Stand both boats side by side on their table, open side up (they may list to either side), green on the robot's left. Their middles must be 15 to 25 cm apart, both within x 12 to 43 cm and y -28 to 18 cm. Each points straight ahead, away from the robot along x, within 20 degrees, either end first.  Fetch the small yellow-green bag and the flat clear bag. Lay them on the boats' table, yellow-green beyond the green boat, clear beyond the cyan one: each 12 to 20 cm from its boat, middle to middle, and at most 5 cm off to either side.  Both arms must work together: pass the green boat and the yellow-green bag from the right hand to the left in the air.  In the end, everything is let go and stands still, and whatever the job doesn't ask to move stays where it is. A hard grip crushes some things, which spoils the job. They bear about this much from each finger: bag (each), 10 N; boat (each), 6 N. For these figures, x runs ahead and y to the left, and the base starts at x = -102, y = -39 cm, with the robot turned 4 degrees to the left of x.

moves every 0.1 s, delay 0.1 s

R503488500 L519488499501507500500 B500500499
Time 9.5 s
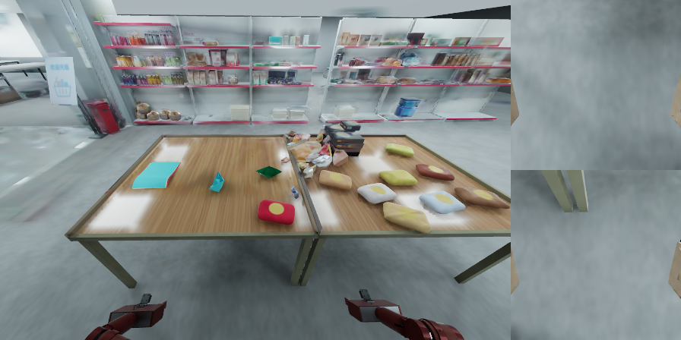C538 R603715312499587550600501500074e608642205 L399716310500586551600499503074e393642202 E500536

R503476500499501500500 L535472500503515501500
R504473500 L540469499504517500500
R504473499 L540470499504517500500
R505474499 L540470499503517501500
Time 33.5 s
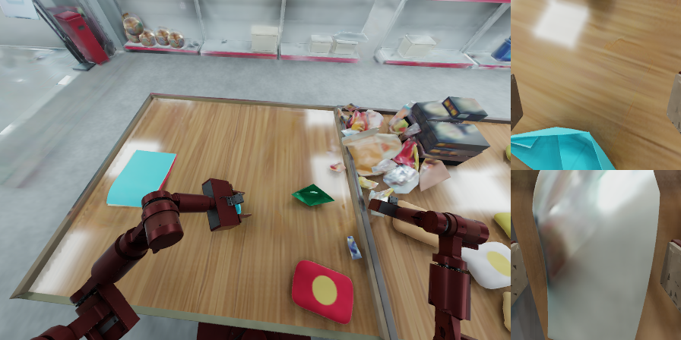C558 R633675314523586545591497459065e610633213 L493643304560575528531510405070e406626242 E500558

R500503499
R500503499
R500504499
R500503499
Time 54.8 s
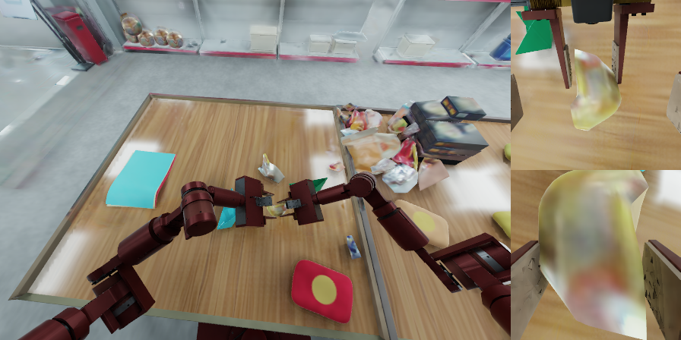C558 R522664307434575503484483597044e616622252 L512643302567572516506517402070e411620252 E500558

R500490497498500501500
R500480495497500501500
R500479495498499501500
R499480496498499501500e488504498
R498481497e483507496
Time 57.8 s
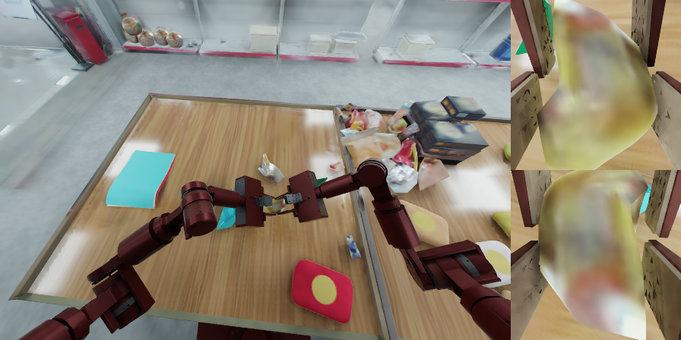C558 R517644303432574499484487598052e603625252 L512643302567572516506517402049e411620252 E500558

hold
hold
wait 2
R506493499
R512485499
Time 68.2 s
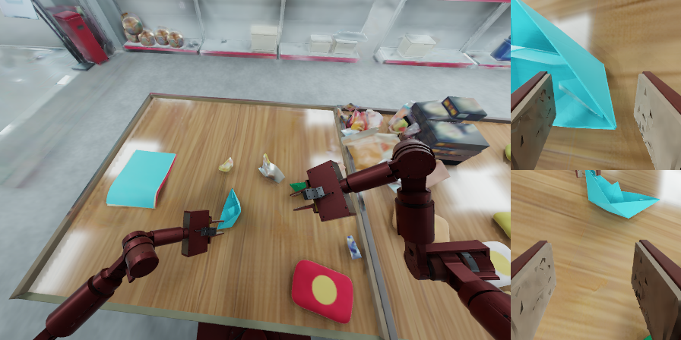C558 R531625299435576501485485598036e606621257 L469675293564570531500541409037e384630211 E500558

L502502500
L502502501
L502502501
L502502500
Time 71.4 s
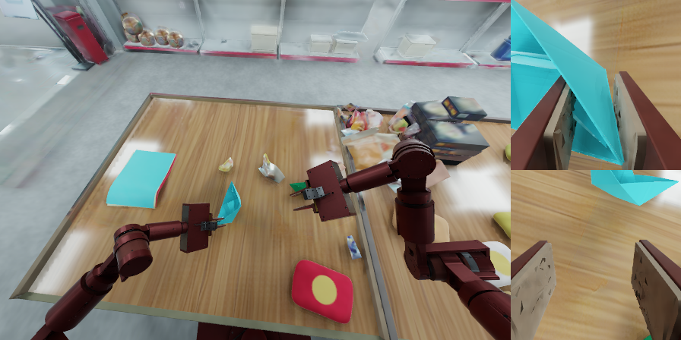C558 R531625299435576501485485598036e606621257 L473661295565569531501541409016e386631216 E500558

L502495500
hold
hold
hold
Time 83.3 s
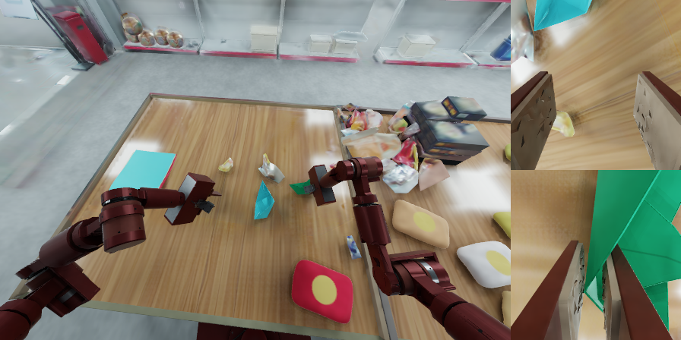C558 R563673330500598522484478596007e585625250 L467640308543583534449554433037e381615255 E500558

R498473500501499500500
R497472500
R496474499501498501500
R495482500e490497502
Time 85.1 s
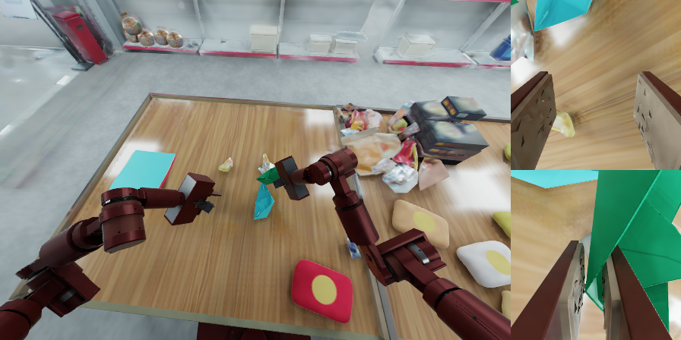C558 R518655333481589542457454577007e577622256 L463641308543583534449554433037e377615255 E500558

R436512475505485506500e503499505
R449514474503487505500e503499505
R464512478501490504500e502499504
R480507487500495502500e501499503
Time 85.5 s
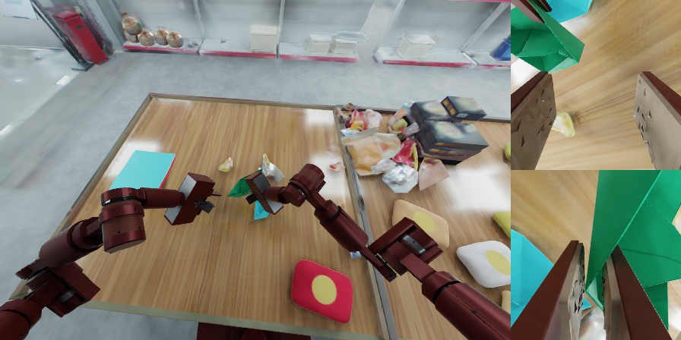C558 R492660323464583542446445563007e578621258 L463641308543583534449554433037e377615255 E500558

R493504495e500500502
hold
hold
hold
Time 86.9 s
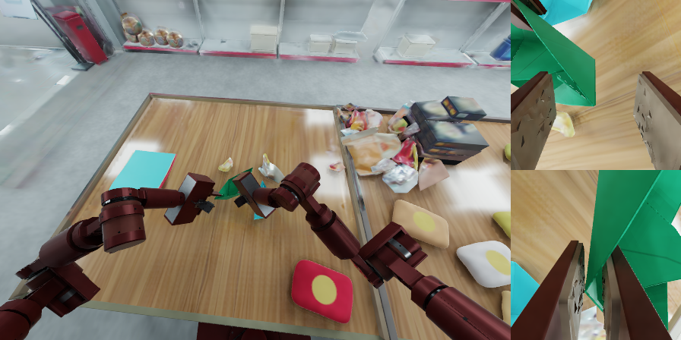C558 R484647316462582542445443561007e567620255 L463641308543583534449554433037e377615255 E500558

R495492496
R495492497
R496493497e489501491
R498496498e489502489
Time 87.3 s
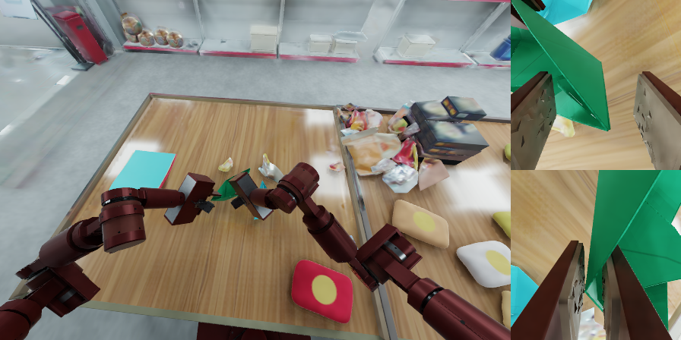C558 R482644315462582542444443561007e564620253 L463641308543583534449554433037e377615255 E500558

R498498498
hold
hold
hold
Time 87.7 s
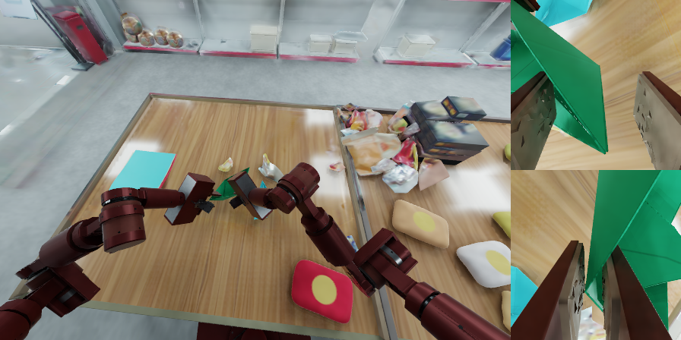C558 R481643314462582542445443561007e561620251 L463641308543583534449554433037e377615255 E500558

hold
L500501500500500500476
L500501500500500500476
L500500500499500501494
hold
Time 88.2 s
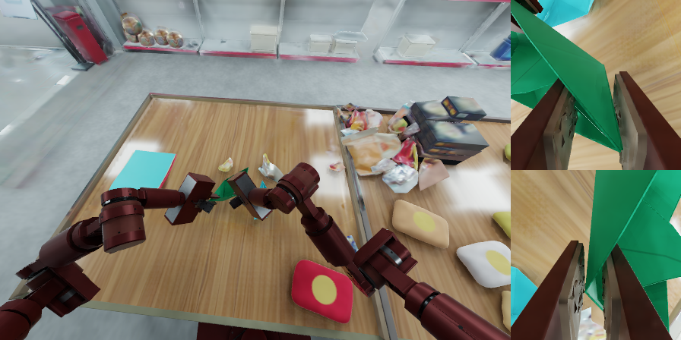C558 R481643314461582541444443561007e561620251 L463640307544583534449554433016e377615255 E500558

hold
hold
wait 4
R500501500500499500528
R500501500500499500528
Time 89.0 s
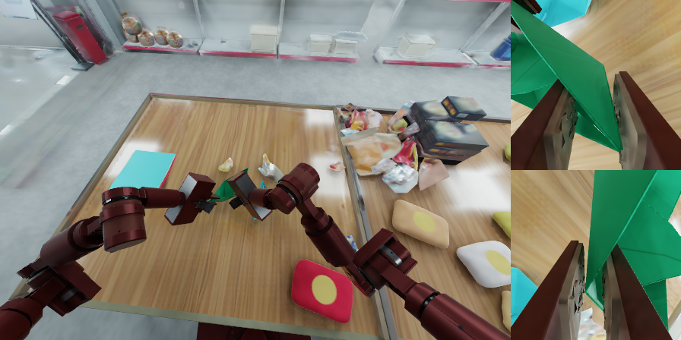C558 R481643314462583541444444561018e561620251 L463641307543584533448553433016e377615255 E500558

R500500500500500500506
hold
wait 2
R504493495
R508486490
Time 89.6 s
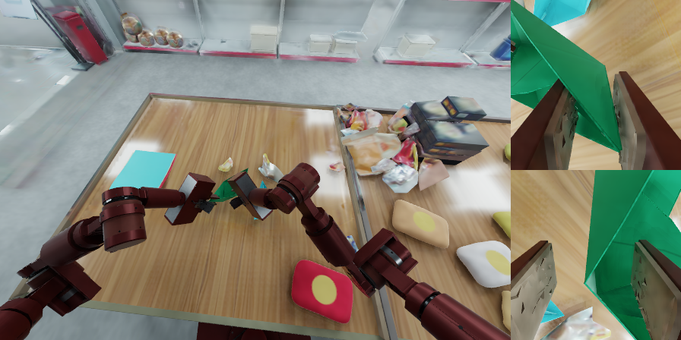C558 R482642313461582541444443561035e561620251 L463641307543584533448553433015e377615255 E500558

R510481487
R511477486
R511476486e493500495
R511476486e491499495
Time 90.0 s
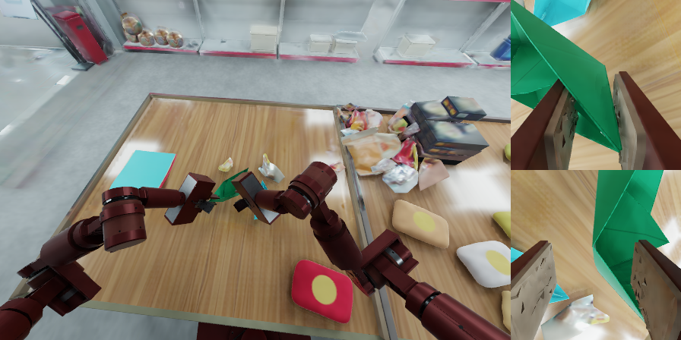C558 R486633308461582542444443560035e561620251 L463641307543584533448553433015e377615255 E500558

R507483490
R505489494
R502495497
hold
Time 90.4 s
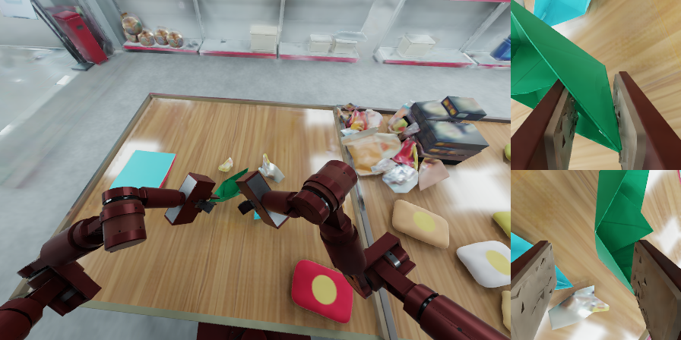C558 R489626304461582541444443561035e559619250 L463641307543584533448553433015e377615255 E500558

hold
hold
L501504502500498497500e499505494
L504511506498492492500e501514481
L503521510495486486500e504523466
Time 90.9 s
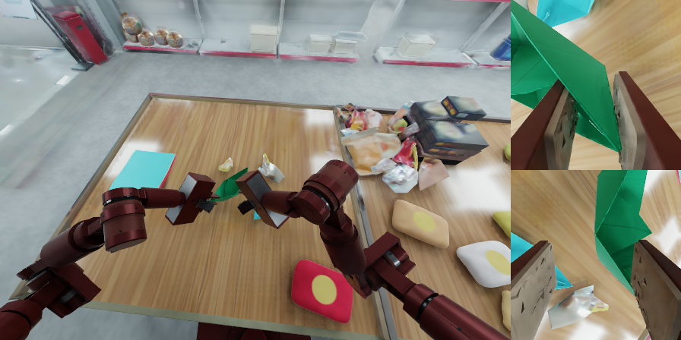C558 R489626304461582541444443561035e559619250 L464642308545583534453555431015e377617252 E500558

L499531512494481483500e505527452
L489541512493477483500e506527443
L479548507493477485500e506523439
L473551500494479489500e505517443
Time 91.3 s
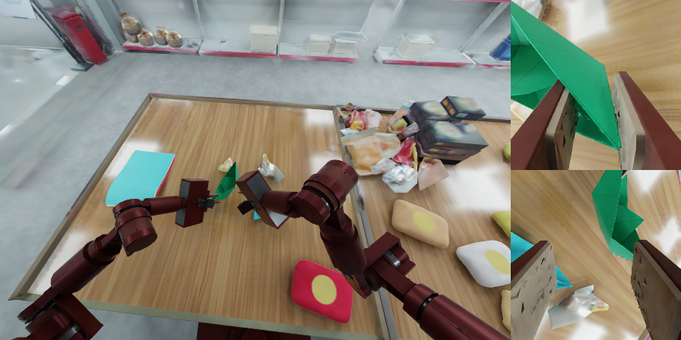C558 R489626304461582541444443561035e559619250 L461656314552573543490556418015e380626233 E500558

L474545495495483493500e505510453
L482529494497490497500e504505471
L494510496499497499500e502502489
L499502499
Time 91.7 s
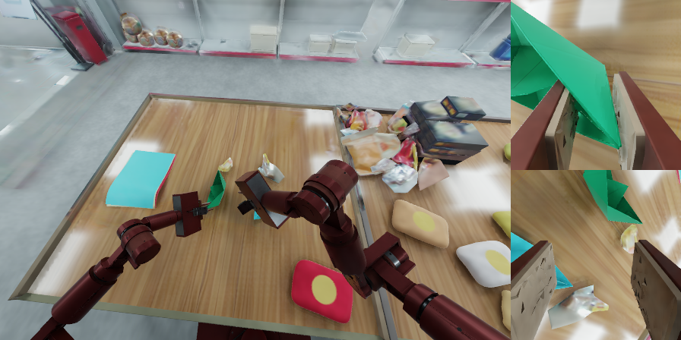C558 R489626304461582541444443561035e559619250 L452671313549571550512551415015e382631215 E500558

hold
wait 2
L499506499
L498511499500502500500
L499508499
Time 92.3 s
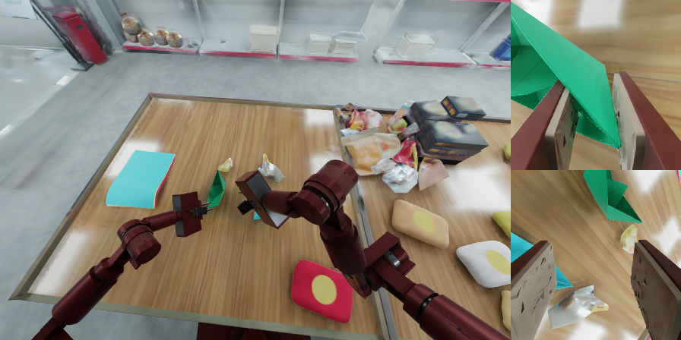C558 R489626304461582541444443561035e559619250 L451672313549571550512551415015e382631215 E500558

L499505499
L500503499500500500522
L500501500500500500522
hold
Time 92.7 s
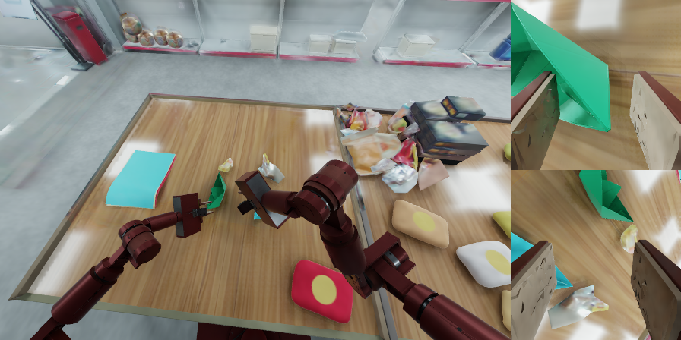C558 R489626304461582541444443561035e559619250 L451674313550571549512551415035e381631215 E500558

hold
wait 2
L495494495
L491487490
L487482487
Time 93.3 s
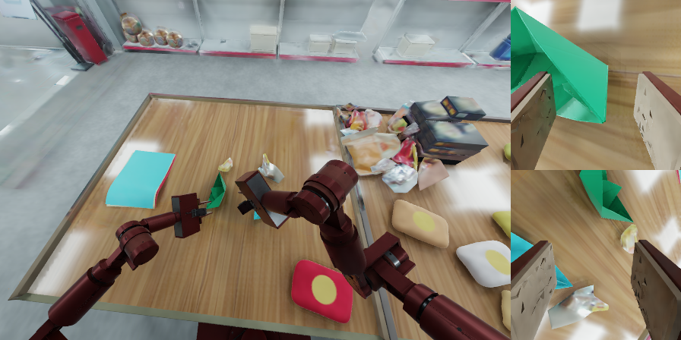C558 R489626304461582541444443561035e559619250 L450672312550571550511552415037e379630214 E500558

L485479486
L485471486
L486465487
L490465491
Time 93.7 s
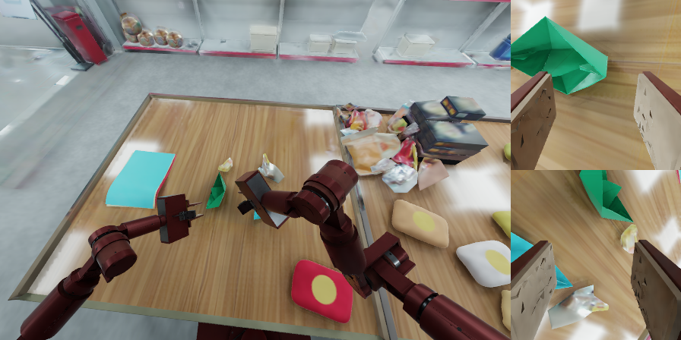C558 R489626304461582541444443561035e559619250 L444660306550571550511552415037e374629211 E500558

L493466494
L496475497
L499484500
L500493500
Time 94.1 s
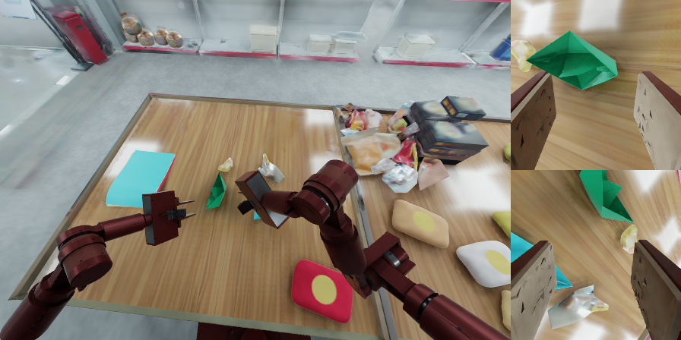C558 R489626304461582541444443561035e559619250 L442648303550571549511551415037e372628213 E500558

hold
hold
hold
hold
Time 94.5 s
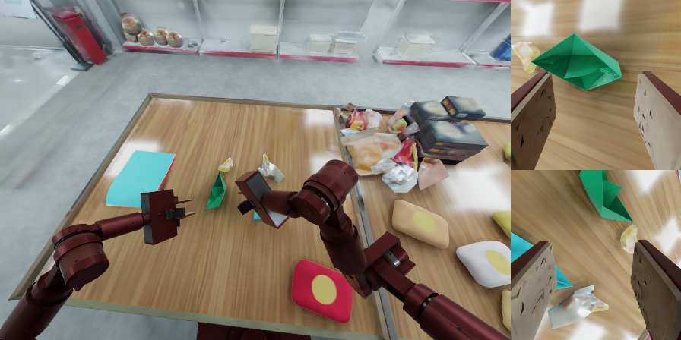C558 R489626304461582541444443561035e559619250 L442646303550571549511552415037e372628214 E500558

hold
hold
hold
hold
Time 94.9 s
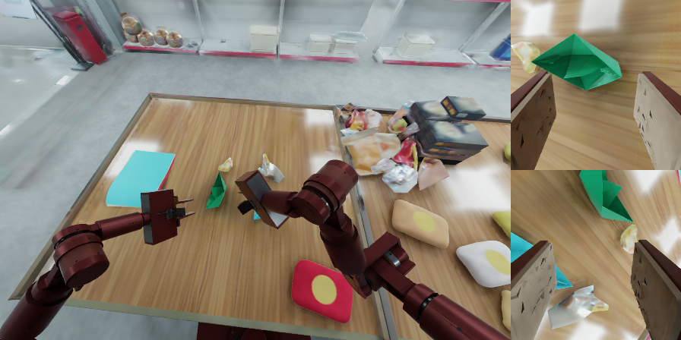C558 R489626304461582541444443561035e559619250 L442646303550571549511552415037e372628214 E500558

hold
hold
hold
hold
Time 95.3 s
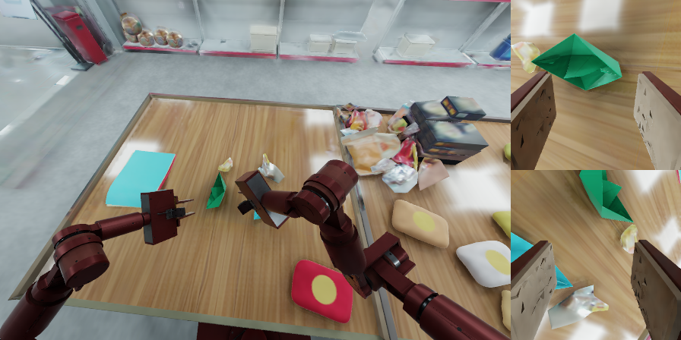C558 R489626304461582541444443561035e559619250 L442646303550571549511552415037e372628214 E500558

hold
hold
hold
hold
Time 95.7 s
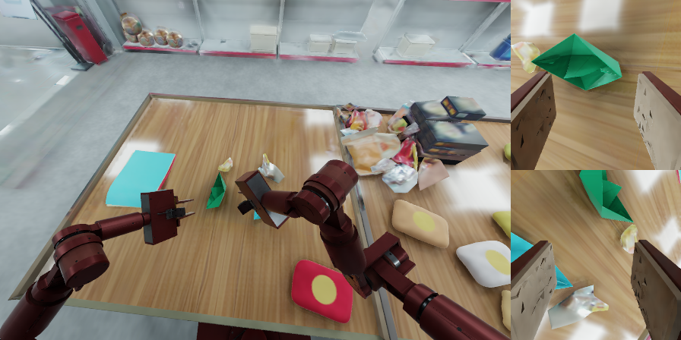C558 R489626304461582541444443561035e559619250 L442646303550571549511552415037e372628214 E500558

done
